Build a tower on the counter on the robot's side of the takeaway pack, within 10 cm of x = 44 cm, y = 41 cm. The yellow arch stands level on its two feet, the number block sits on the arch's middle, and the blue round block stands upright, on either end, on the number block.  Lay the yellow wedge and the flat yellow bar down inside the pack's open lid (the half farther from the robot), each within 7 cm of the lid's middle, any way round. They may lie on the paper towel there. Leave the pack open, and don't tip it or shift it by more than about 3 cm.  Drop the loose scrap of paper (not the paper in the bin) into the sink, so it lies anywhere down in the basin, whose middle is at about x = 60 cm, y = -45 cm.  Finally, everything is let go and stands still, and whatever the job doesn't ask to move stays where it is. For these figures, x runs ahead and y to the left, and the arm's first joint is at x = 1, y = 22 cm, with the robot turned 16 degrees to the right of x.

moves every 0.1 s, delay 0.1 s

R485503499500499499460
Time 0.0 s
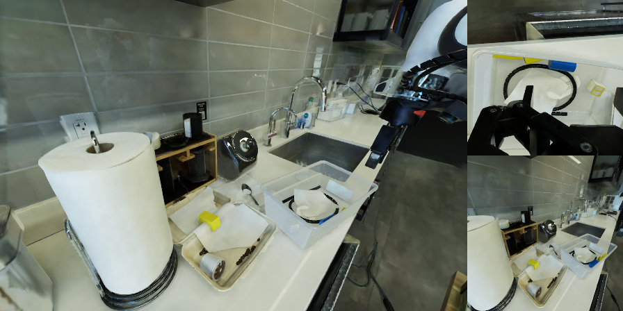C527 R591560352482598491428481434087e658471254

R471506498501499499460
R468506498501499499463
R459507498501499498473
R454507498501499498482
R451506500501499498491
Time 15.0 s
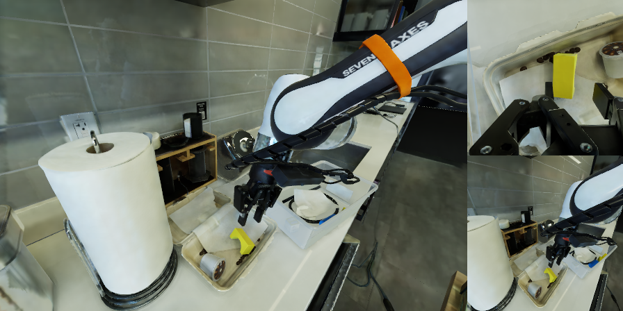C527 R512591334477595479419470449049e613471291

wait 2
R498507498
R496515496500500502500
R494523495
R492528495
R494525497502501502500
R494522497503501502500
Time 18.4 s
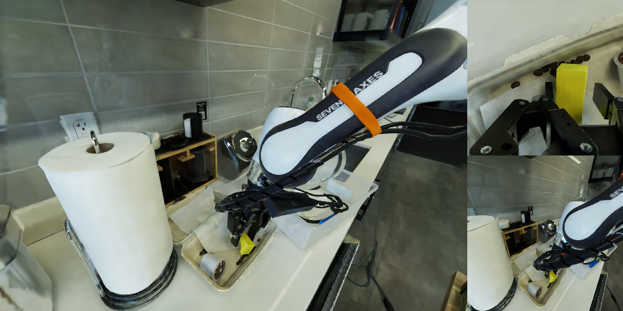C527 R508606331474595480420468449049e605475294

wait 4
R500500500499499499460
R500500500499499499460
R500500500499499499460
R499500500500500500463
R498500501500500500470
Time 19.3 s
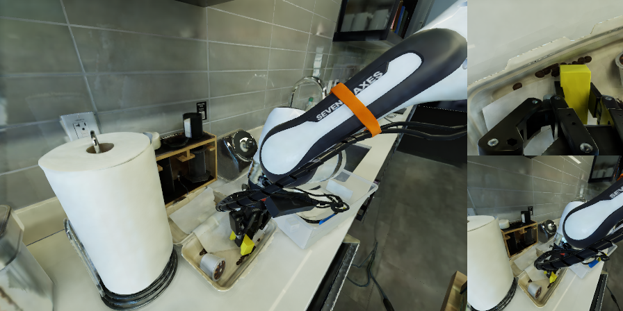C527 R508606331475595479420468449030e606475294

R498500501500500500470
R498500501500500500470
R498500501
R498500501
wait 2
R499494501501499499490
R500487500
R500475501504497496490
R501466500506495493490
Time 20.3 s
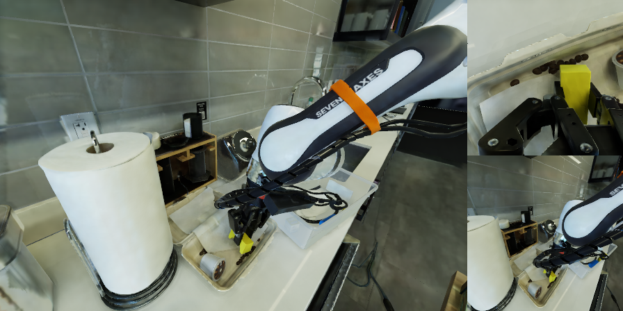C527 R508604331476595479421468448030e606475294

R501457499510492489490
R501452497512490487490
R500465497510493490490
R500479497506497494490
R501493499503500497490
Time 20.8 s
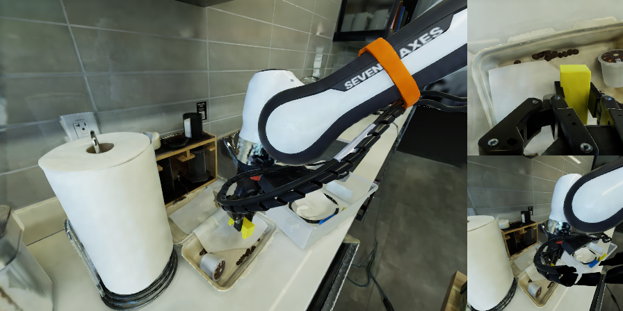C527 R507590331489599488424484437030e609472290

R503501501
R502503501
R501502500
R500502498
R499502498
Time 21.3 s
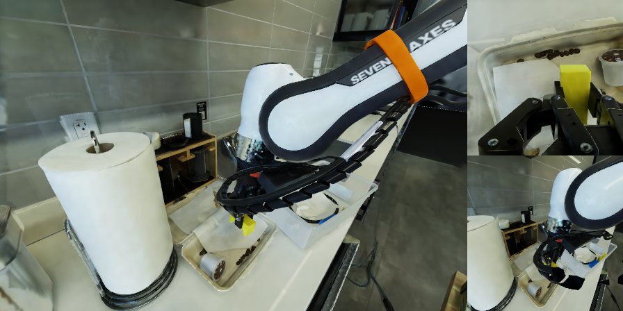C527 R508589331491599489423486437030e610472290

R499502498
hold
hold
hold
hold
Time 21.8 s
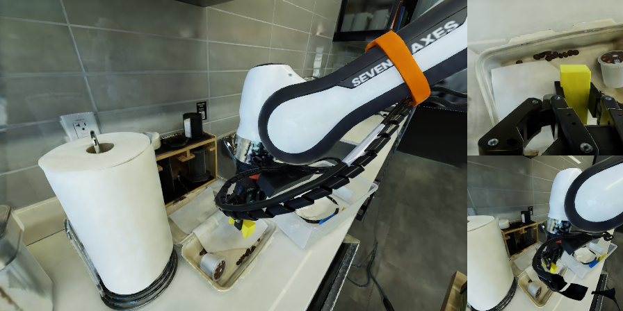C527 R508589331492599489423487437030e610472289

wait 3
R506489496501498500490
R513478491502497498490
R524473482503495496490
R535471473504494495490
R538475471504494495490
R543485468505494494490
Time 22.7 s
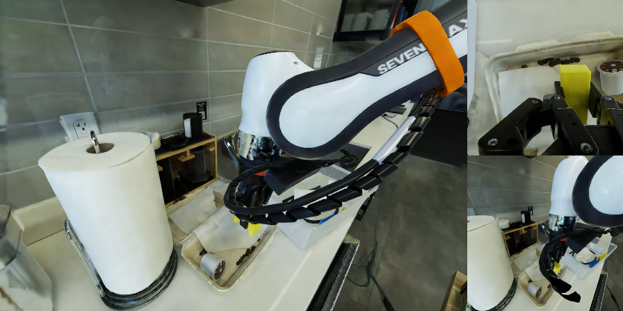C527 R512584327496600492426492433030e614470287

R546494467505494493490
R548501466505493493490
R537502474504495495490
R535509476504495495490
R534515478504495495490
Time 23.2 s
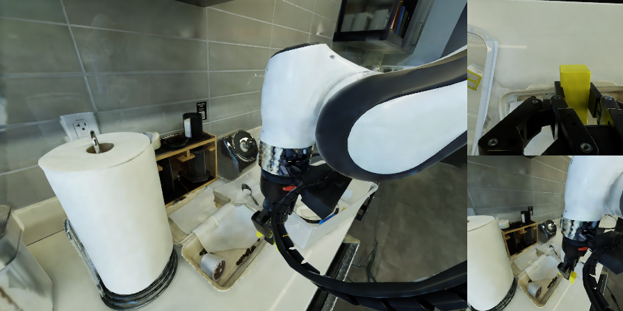C527 R525584317505600498432502427030e623467280

R527513483503497497490
R520519487503498498490
R513524491503498500490
R508529495
R504534496
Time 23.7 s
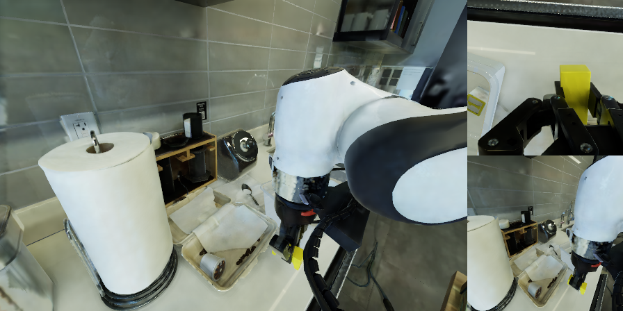C527 R532591312510600501434507425030e625467279

R500535498
R498533499
R497526499
R496521500
R497517500
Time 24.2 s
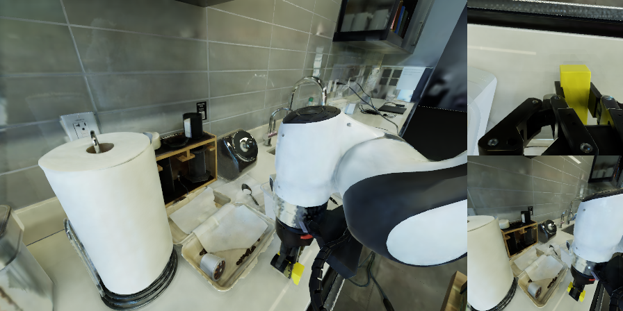C527 R533603312510600502435508424030e619468281

R497514500
R498511500
R498510501
R498509501
R498508501
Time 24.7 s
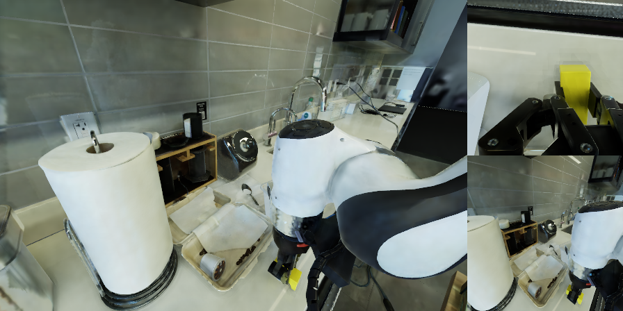C527 R533607312510600502435508424030e616469283

R498509501
R498509502
R499507502
R499505502
R500505501
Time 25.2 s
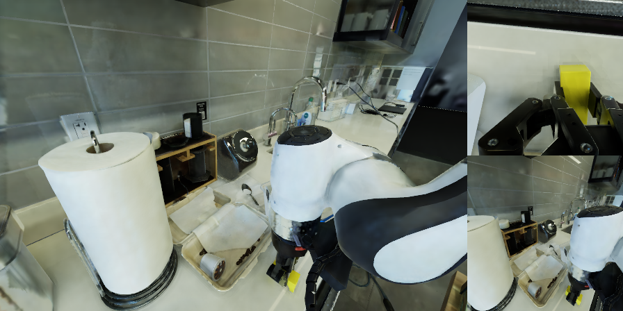C527 R532609312509600502435508424030e615469283

R500505501
R500505501
R500505501
R500505501
R501505501
R501505500
R502505500
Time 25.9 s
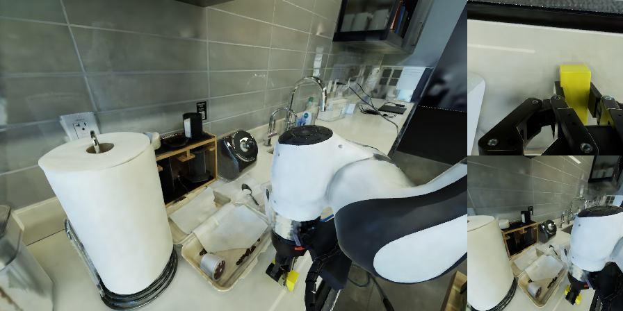C527 R532609312508600502435507424030e615469283

R502505500
R502505500
R502505500
R502505499499500499516
R502505499499500499516
R502504499499500499516
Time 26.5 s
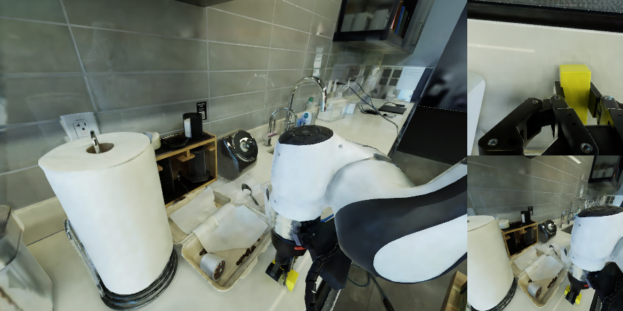C527 R532609312508600502435507424036e614469284

R501502500500500500510
R498497500
R498494500
R499495500
R499495500
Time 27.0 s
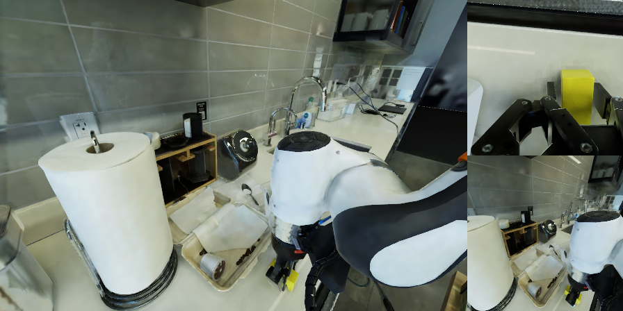C527 R533611312509600502435507424046e613470284

R499495501
R500495501
R500495501
R501497500
R501486500
R501475499
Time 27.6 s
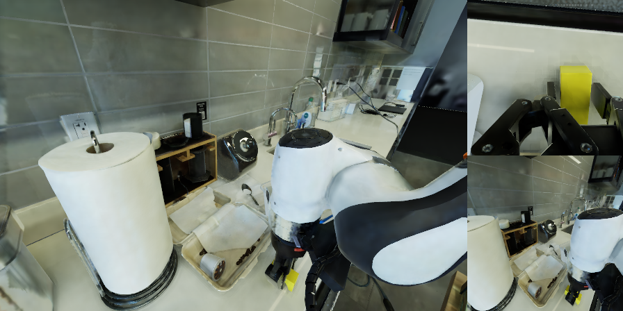C527 R532610312508600502435507424046e615469283

R502458500499498499500
R502445501499496500500
R504434504498490502500
R506429506497485504500
R511433512496479506500
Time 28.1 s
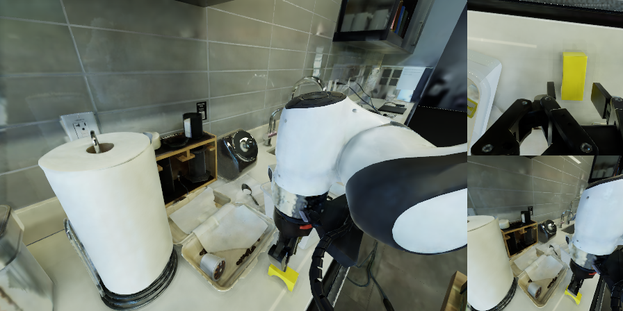C527 R532594314506600505438508422046e624467279

R515439517495476507500
R518455523495474507500
R521468526494473508500
R522483528494472508500
R523494529494471508500
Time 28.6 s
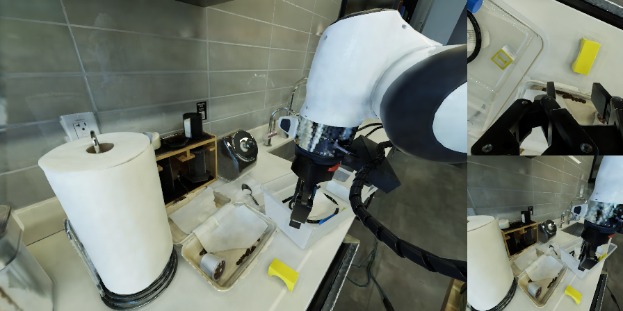C527 R536574324496600504462502408045e639466273

R523500530495471508500
R520503531496471509500
R518504532496471510500
R517504533496472511500
R516505533496472511500
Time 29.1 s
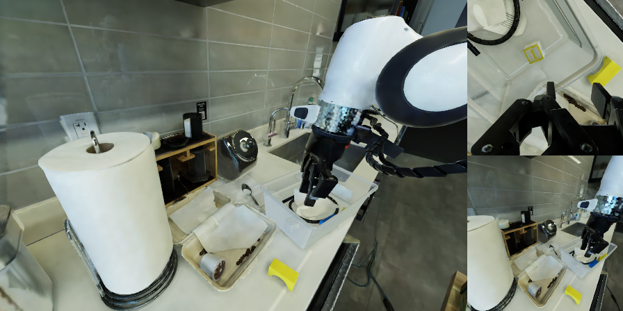C527 R546572337489599497495497400045e645466275

R514506533497472512500
R509513528497475511500
R503520522498479509500
R497520514498485507500
R491523507499490504500
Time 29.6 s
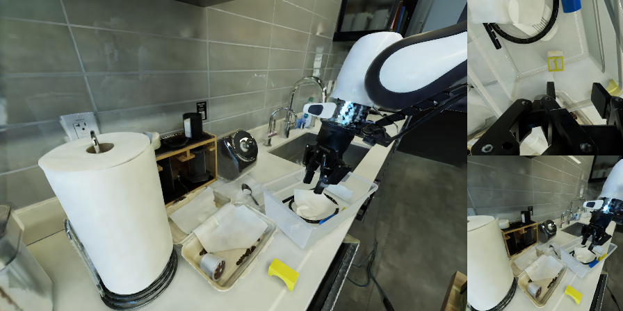C527 R553574349480597490523495403045e646466278

R488523503499493503500
R487523501499495503500
R489521501499496503500
R491519502499497503500
R492517502500497503500
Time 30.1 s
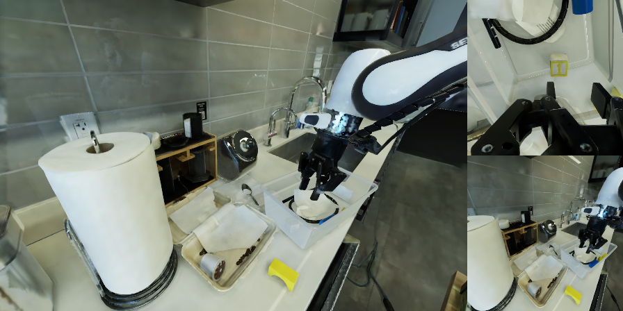C527 R552581349479597488529494405045e642466281

R492516502500497503500
R492516502500497503500
R492515502499497502500
R493512502499498502500
R493509503
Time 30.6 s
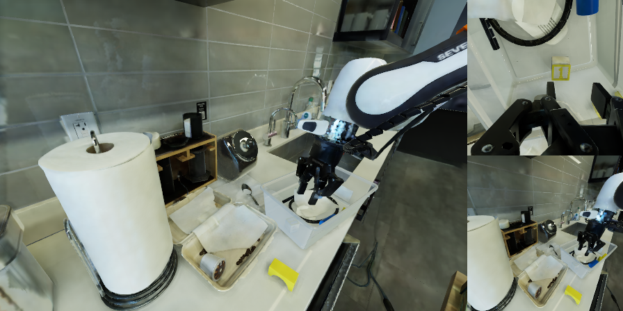C527 R552585349479597487531494405045e640466282

R493506503500498503500
R493505503500498503500
R493505503500498503500
R493505502
R495505502
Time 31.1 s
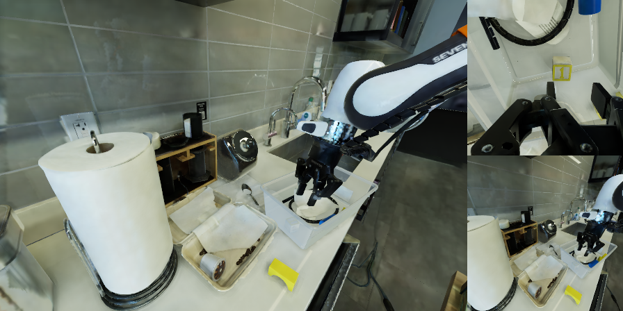C527 R551585350478597487532495405045e639466283

R497504502
R498502501
hold
hold
R499498501
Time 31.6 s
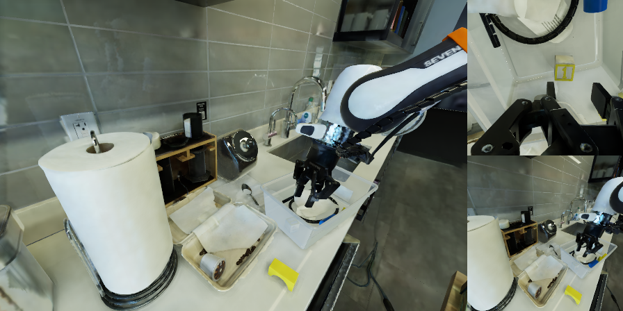C527 R550587350477596487533495406045e637466284

R500498501
R500498501
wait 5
R498510498
R495521496
R493533495
R492539494
R494537495
R495533496
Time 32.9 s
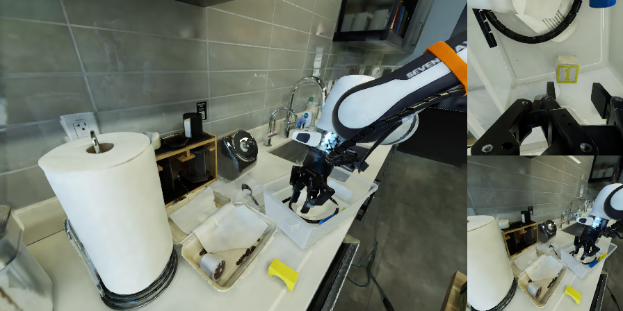C527 R547594349476596486532494406045e632467286

R496527497
R496522497
R497518497501499499500
R497516497
R497514497
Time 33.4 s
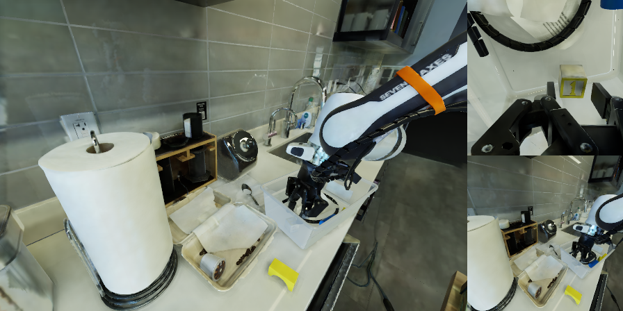C527 R546601348477596486533494406045e626468288

R497513497
R496513497
R496513497
R497510498
R498508498
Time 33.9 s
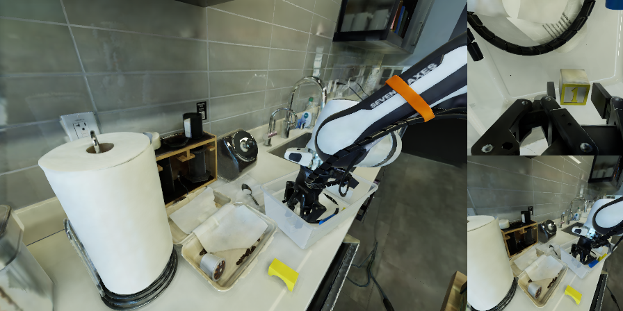C527 R546605348478596486533494406045e623468289

R498505499
R498504499
R498503499
R498503499
R498503498
R499502499
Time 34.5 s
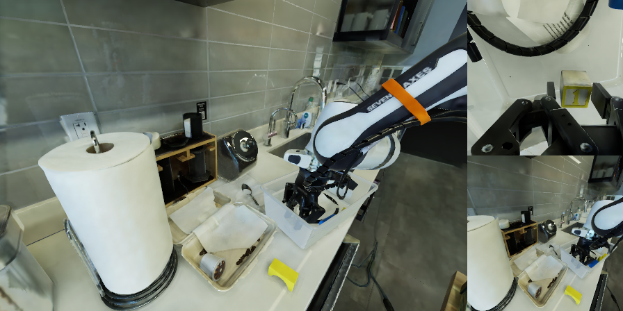C527 R545606347478597487533495406045e621469290

hold
hold
hold
hold
R501500500500500500460
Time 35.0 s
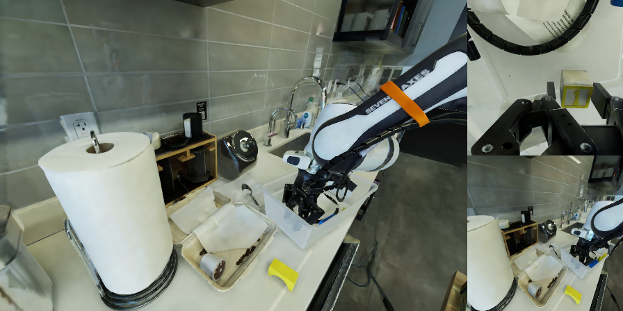C527 R545607347478597487533495406045e621469290

R501500500500500500460
R501500500500500500460
R501500500500500500466
R501500500500500500471
R501500500500500500471
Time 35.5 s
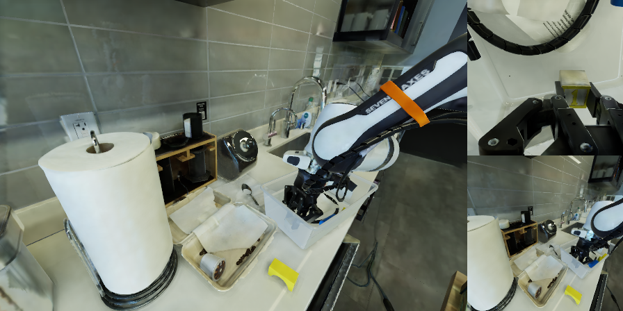C527 R545606347478597487533495406029e622469289

R501500500500500500471
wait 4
R503488500
R505477502
R507457502
R508439501
R506422498
R505411495498500501490
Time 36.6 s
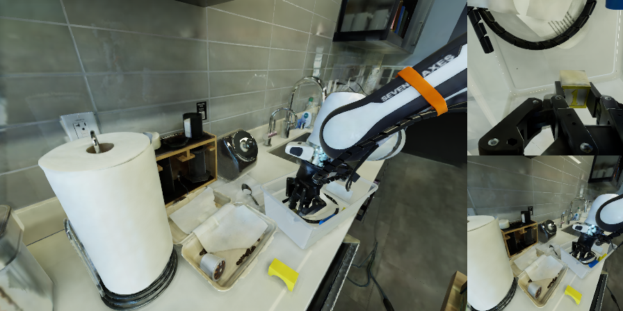C527 R546595349478597488535496406029e629467286

R500411486499497500490
R497415477499493500490
R492434467500490499490
R490452462501488498490
R489467460501487497490
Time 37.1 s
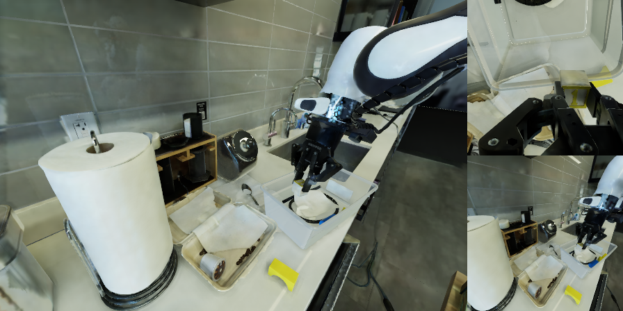C527 R543569343475596485543497410029e645466279

R486481457501485497490
R485490456501484497490
R484495456502482497490
R490497468501487497490
R491505470501487498490
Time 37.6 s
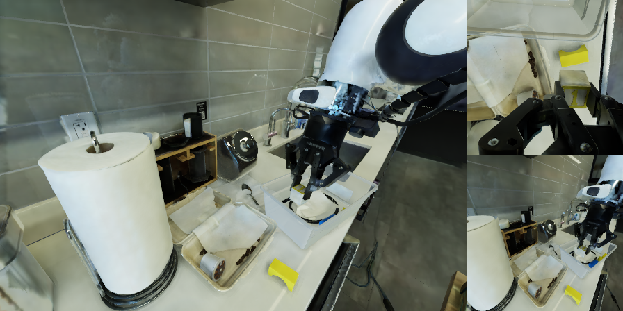C527 R536563327479596483560499420029e648466277

R492513470501486498490
R490520467501484498490
R488531468501485499490
R487538471501487500490
R489534479501490500490
